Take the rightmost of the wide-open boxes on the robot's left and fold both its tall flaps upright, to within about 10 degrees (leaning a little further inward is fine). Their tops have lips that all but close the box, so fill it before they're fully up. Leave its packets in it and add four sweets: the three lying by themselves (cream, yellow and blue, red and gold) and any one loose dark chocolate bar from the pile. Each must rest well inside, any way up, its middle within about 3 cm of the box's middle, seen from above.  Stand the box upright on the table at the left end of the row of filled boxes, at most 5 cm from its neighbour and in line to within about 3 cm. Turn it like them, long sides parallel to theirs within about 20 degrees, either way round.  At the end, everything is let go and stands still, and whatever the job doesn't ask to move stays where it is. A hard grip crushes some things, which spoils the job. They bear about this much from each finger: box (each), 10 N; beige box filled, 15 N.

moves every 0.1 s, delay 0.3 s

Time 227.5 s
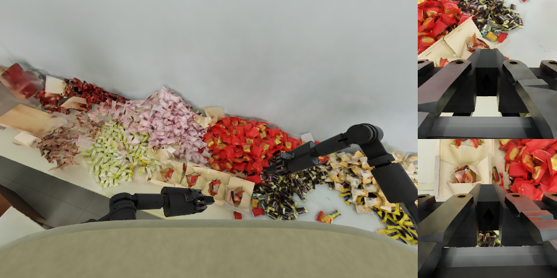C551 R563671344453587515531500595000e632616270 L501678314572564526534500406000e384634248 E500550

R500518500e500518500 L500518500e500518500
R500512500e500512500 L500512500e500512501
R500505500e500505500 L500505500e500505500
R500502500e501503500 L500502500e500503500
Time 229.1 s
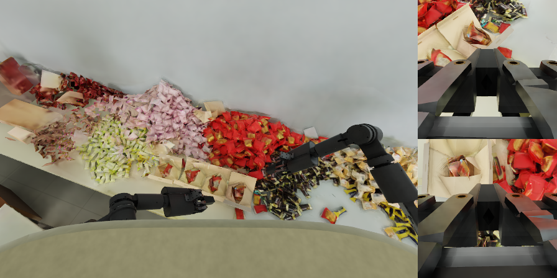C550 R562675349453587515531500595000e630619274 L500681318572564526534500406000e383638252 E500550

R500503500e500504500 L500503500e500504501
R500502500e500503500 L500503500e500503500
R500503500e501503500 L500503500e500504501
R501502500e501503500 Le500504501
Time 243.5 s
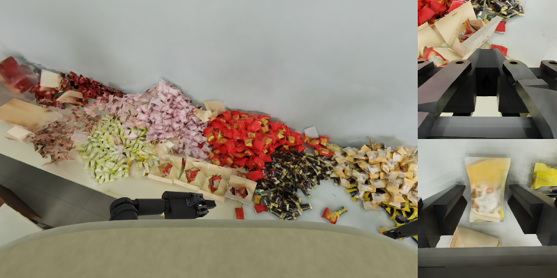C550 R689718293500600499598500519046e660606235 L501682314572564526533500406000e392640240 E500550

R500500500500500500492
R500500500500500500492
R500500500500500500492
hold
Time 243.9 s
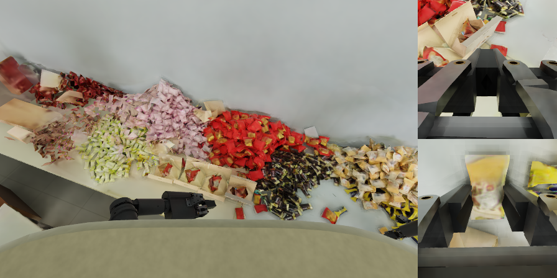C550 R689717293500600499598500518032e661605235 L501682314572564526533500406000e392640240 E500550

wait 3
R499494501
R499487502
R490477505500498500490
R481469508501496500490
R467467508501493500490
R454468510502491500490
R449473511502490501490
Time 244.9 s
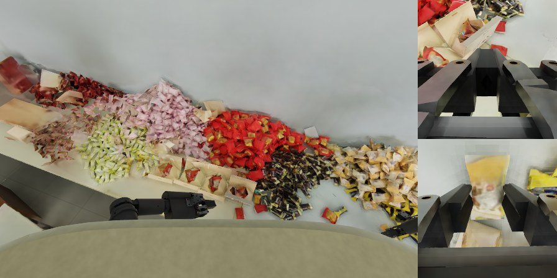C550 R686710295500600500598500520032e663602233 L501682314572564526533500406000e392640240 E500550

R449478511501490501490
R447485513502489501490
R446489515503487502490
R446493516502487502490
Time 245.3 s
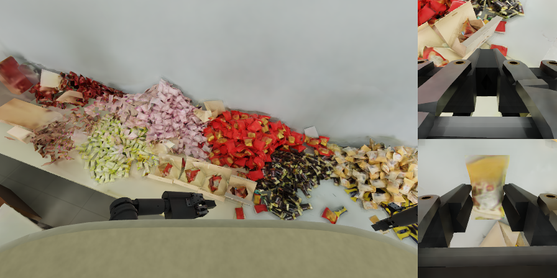C550 R666697300499600502595501532032e665598229 L501682314572564526533500406000e392640240 E500550

R445496517502488502490
R445496518503488502490e488518519
R444496518503488502490
R443496519503488503490
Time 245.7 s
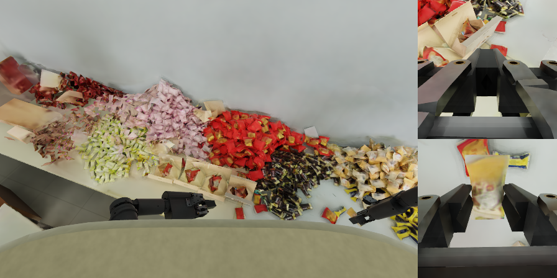C550 R643693306495600505587502549032e665599235 L501682314572564526533500406000e392640240 E500550

R443496519503488503490
R444496518503488502490
R442496518503488503490
R442496518503488503490
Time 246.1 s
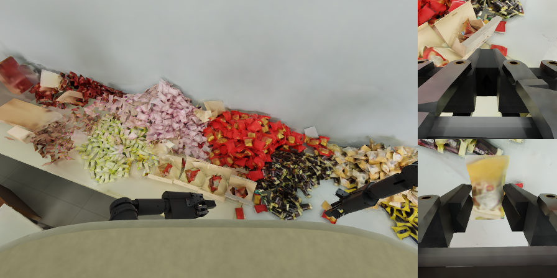C550 R619692313491599507577503564032e657608244 L501682314572564526533500406000e392640240 E500550

R444496517503488502490
R443496517503488502490
R443496517502488503490
R443496517502488503490e467507530
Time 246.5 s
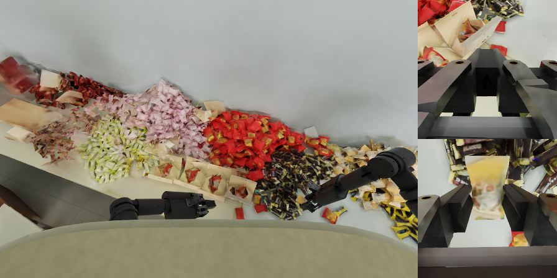C550 R594690320486599509564502577032e645618255 L501682314572564526533500406000e392640240 E500550

R442496517503488503490e466505529
R443496518503488503490
R442497517502488502490
R441500517502492502490
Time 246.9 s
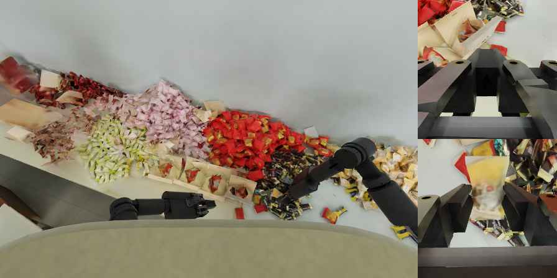C550 R570689327480598509548502588032e629623267 L501682314572564526533500406000e392640240 E500550

R440502518502496501490
R447503515
R453504513
R467503509
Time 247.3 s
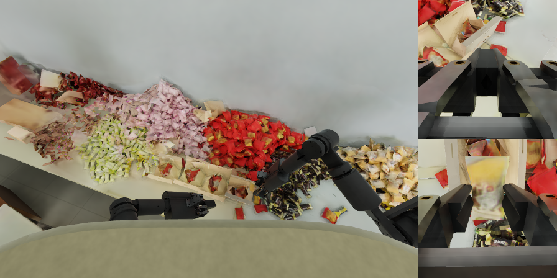C550 R546689334477597508536500593032e612624277 L501682314572564526533500406000e392640240 E500550

R481502506
R491500503
hold
hold
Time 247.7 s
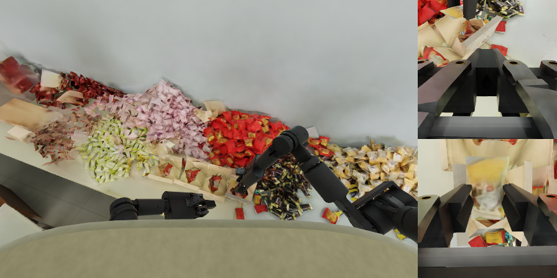C550 R528690338476597509534500594032e597623283 L501682314572564526533500406000e392640240 E500550

hold
R500505500
R501511500
R502520500
R503528499
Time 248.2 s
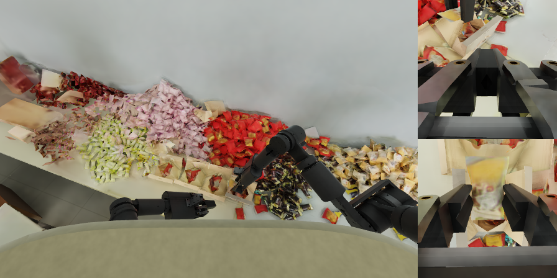C550 R527691339476597509534500594032e596623283 L501682314572564526533500406000e392640240 E500550

R504529498
R504527498
R503519498
R502513499
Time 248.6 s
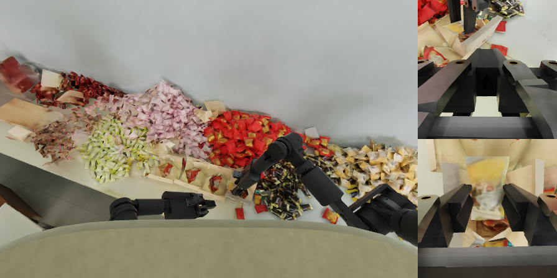C550 R527700339476597509534500594032e596625281 L501682314572564526533500406000e392640240 E500550

R501507500500500500514
R501502500500500500509
R500500500500500500507
hold
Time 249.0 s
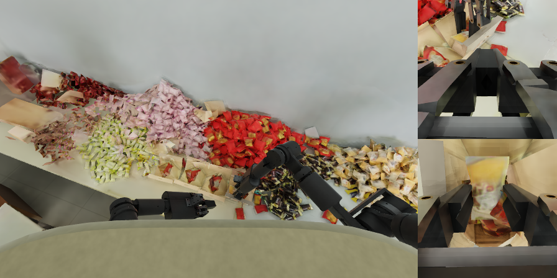C550 R529707338476597509534500594032e596626278 L501682314572564526533500406000e392640240 E500550

hold
hold
hold
hold
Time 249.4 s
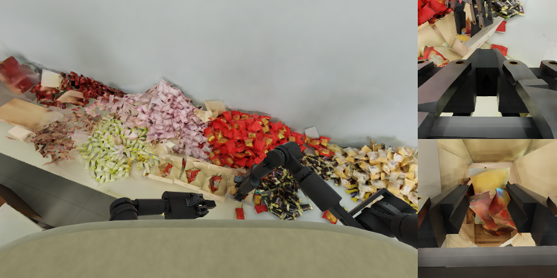C550 R529708338476597509534500594040e596626278 L501682314572564526533500406000e392640240 E500550

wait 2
R501494499
R502487499
R502473499
R503460499
R518466497500496499500
R533474495500492498500
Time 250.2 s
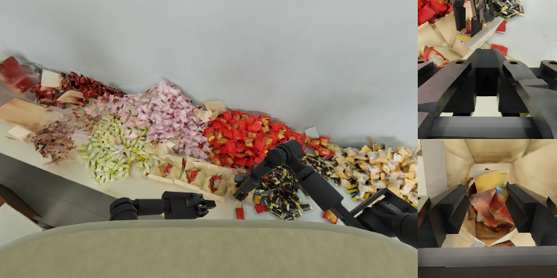C550 R529703337476597508534500594040e598626279 L501682314572564526533500406000e392640240 E500550

R546488493500489497500
R555501492500487496500
R559504491500487495505
R559503491500487495505
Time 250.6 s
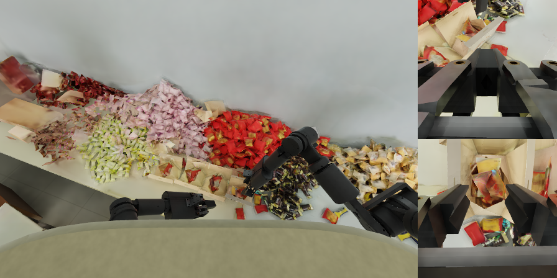C550 R539690336478597507526499597040e606623281 L501682314572564526533500406000e392640240 E500550

R557503491500486496506
R558503491500487496500
R557503491500487496505
R557503492500487496500
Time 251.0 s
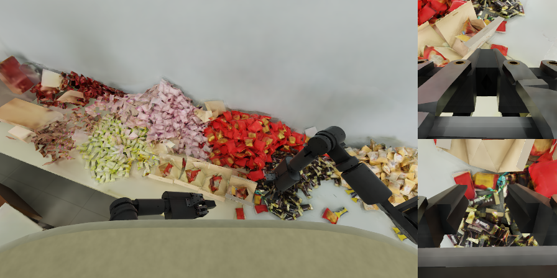C550 R563691332483598503504498600043e624619279 L501682314572564526533500406000e392640240 E500550

R557503492500487496505
R557503491500487495500
R556504490500487495505
R556505491500487496500
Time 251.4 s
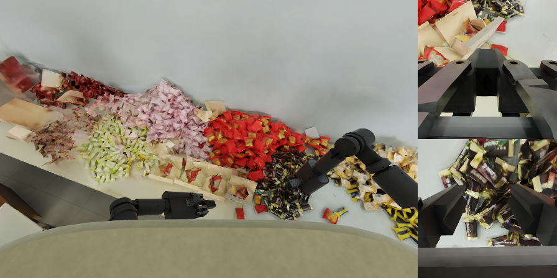C550 R588692329488599500483498598047e640612273 L501682314572564526533500406000e392640240 E500550

R559507491500489496500
R559509491500491496500
R559513490500495497500e520487477
R560515490501500498500e518487476
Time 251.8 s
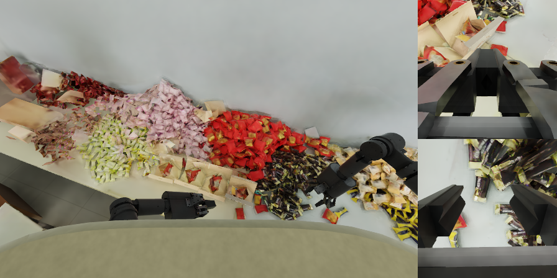C550 R612694325495600498462500592050e652604266 L501682314572564526533500406000e392640240 E500550

R553515490
R547514492500501498500
R532510494
R518507497
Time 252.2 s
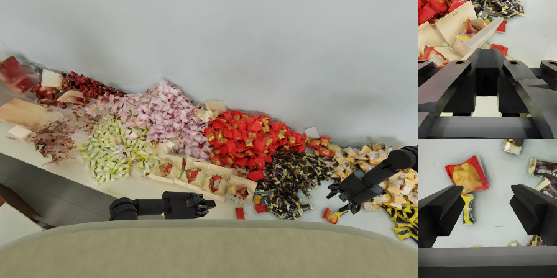C550 R637699321499600499456500590050e660598258 L501682314572564526533500406000e392640240 E500550

R508503499
hold
hold
hold
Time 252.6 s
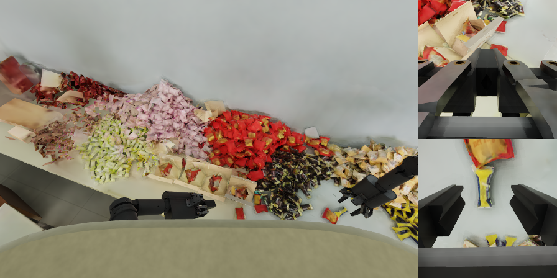C550 R649703319500600499457501590050e663595255 L501682314572564526533500406000e392640240 E500550

hold
R501508500501500500496
R504515500
R504524499500500500489
R503531499500500500492
R501526500
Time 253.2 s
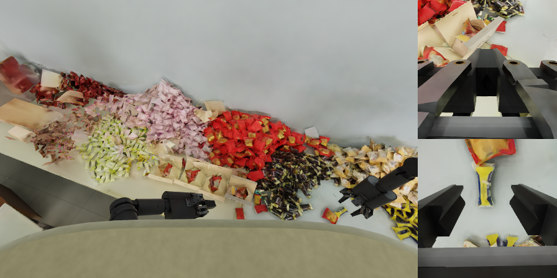C550 R650705319500600500457500590049e662596254 L501682314572564526533500406000e392640240 E500550

R499519500
R499510500500500500471
R500503500500500500471
R501500500500500500480
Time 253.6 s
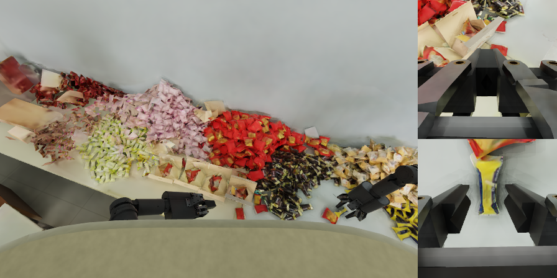C550 R651716319501600500457500590038e659601255 L501682314572564526533500406000e392640240 E500550

R500500499499499500493
R500500499500499500493
R500500500500500500493
hold
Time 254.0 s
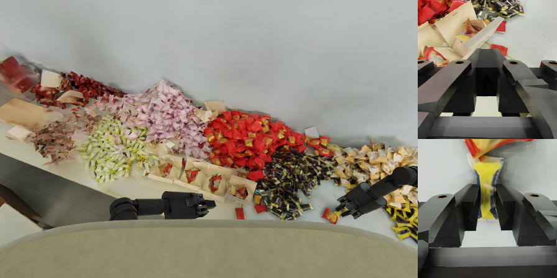C550 R651717319500600500457500590017e658603255 L501682314572564526533500406000e392640240 E500550

hold
hold
hold
R504496502
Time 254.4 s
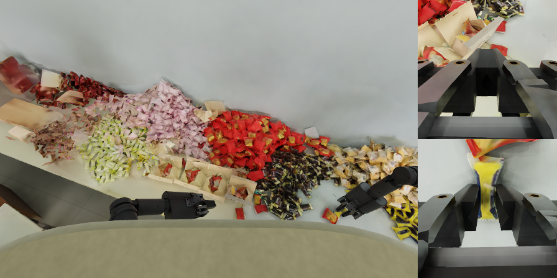C550 R651717319500600500457501590017e658603255 L501682314572564526533500406000e392640240 E500550

R509492504
R502478504
R494464503500501500490
R472465504500504501490
R453469505500506502490
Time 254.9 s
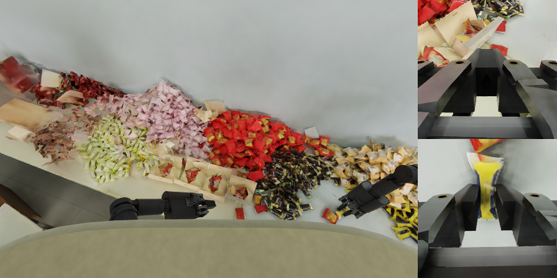C550 R652715319500600499456501590017e659602256 L501682314572564526533500406000e392640240 E500550

R444474507500505502490
R443477507499506502490
R443482508499509503490
R443486509500511504490
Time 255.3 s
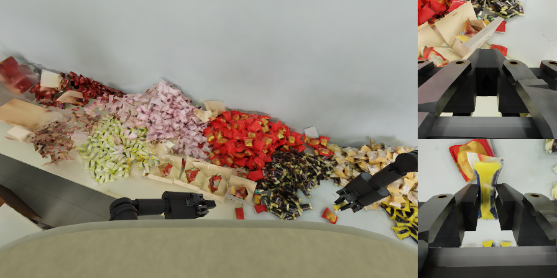C550 R639700321499600499464500593017e660598257 L501682314572564526533500406000e392640240 E500550

R442491508500513505490
R442494509501513505490
R442495509501513505490
R442495509500513505490
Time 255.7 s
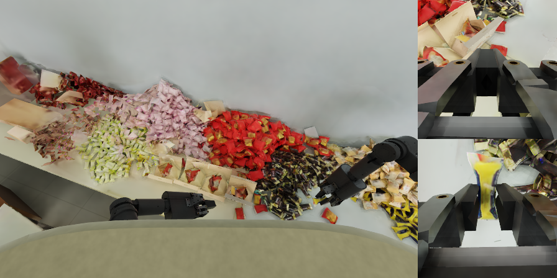C550 R614693324494600499479500598017e653604264 L501682314572564526533500406000e392640240 E500550

R441495510500513505490e464524513
R441495510500513505490e463523512
R442495509500513505490
R442495509501513505490
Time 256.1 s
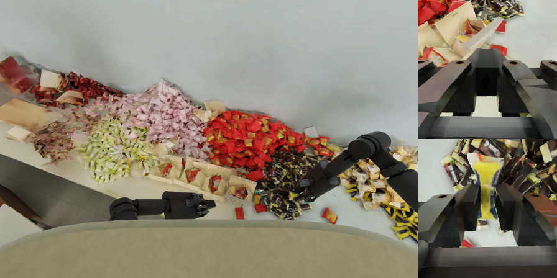C550 R590691328487599501501499600017e641613270 L501682314572564526533500406000e392640240 E500550

R441496509501513505490
R441497509500512505490
R440499509500508504490
R438501509500505503490
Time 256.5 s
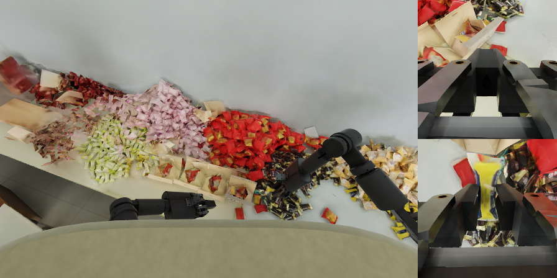C550 R565689332480598505522499597017e625621275 L501682314572564526533500406000e392640240 E500550

R444502508501503501490
R450504508
R465503505
R480501503
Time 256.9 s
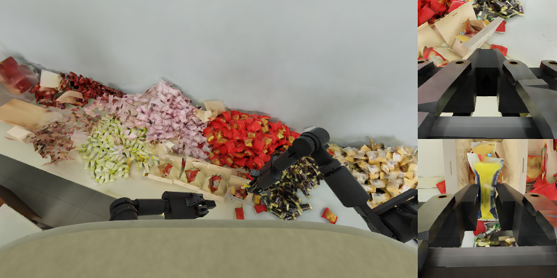C550 R540689336476597508534500594017e607624279 L501682314572564526533500406000e392640240 E500550

R491501502
R499501501
hold
hold
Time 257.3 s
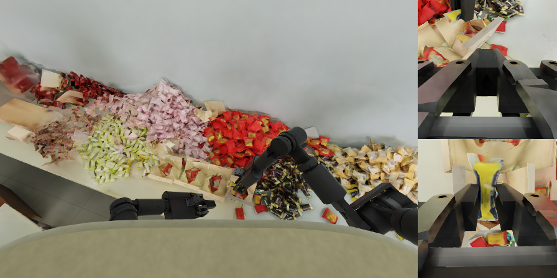C550 R527691337476597509534500594017e596624282 L501682314572564526533500406000e392640240 E500550

R499508500
R499516499
R502527497
R505535497
R505528497
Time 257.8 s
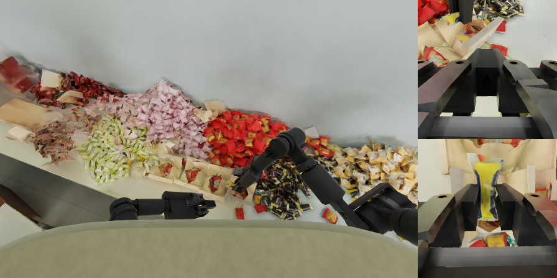C550 R527693338476597509535500594017e595624281 L501682314572564526533500406000e392640240 E500550

R503519498
R501509500500500500514
R501502500500500500509
R501501500500500500507
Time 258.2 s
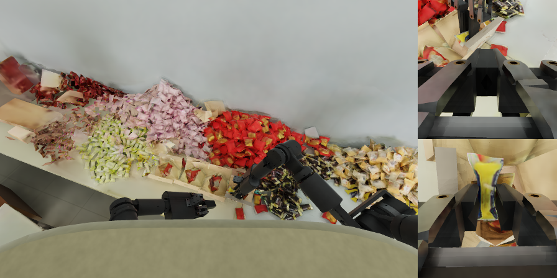C550 R527704336476597509534500594017e596627277 L501682314572564526533500406000e392640240 E500550

hold
hold
hold
hold
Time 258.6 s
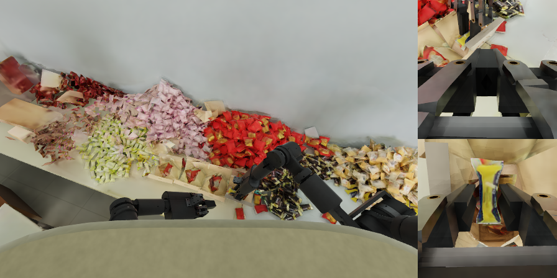C550 R528706337476597509535500594025e596627277 L501682314572564526533500406000e392640240 E500550

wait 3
R500493500
R501487499
R503473499
R504460499
R517468501498507499500
R531480502497513498500
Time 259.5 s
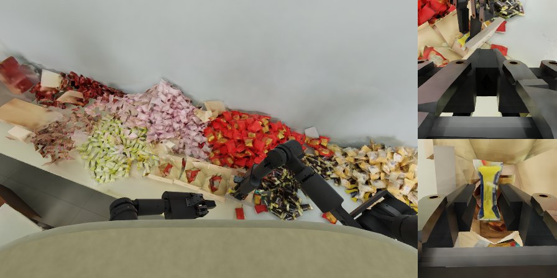C550 R528702336476597509534500594025e597627278 L501682314572564526533500406000e392640240 E500550

R542493502497518497507
R547501502496521496507
R548504501496521496510
R548504501496521496506
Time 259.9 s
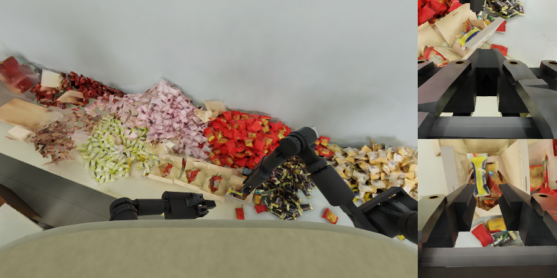C550 R538690337479597509547502588026e601625280 L501682314572564526533500406000e392640240 E500550

R548504501496521496508
R549504502496521496506
R548505502496521496508
R547506501496521496506
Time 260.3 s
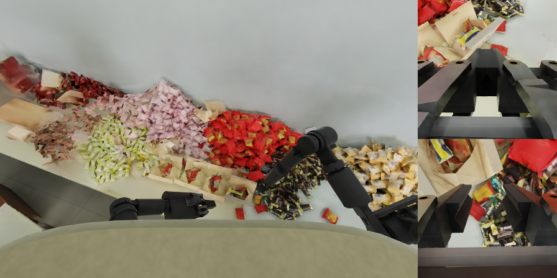C550 R558691337488599508573503568035e608626277 L501682314572564526533500406000e392640240 E500550

R548508501496519496507
R550509502496517496505
R555513502497509497500
R560515502498502499500
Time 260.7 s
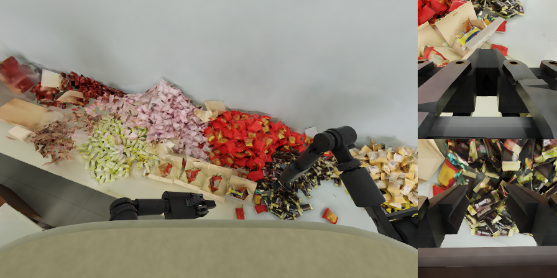C550 R579693338496600505591502542042e615625275 L501682314572564526533500406000e392640240 E500550

R554515502
R548515502498501499500e516496495
R532511500e507498498
R518507500
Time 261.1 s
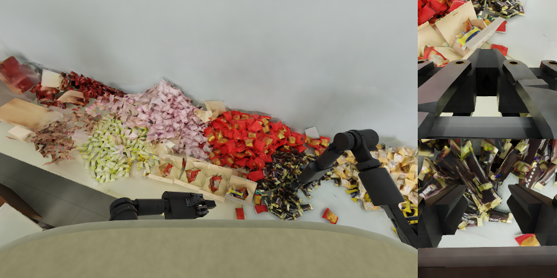C550 R603698339500600501595500531045e623623273 L501682314572564526533500406000e392640240 E500550

R508503500
R502501500
hold
hold
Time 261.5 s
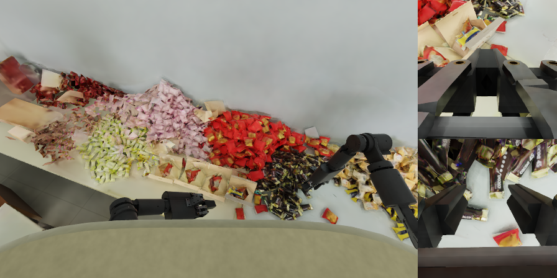C550 R614702339501600499595500531045e628622272 L501682314572564526533500406000e392640240 E500550

R503504499
R505508499500499500500
R508517498500497500488
R510524497500495500488
R507525497500497500491
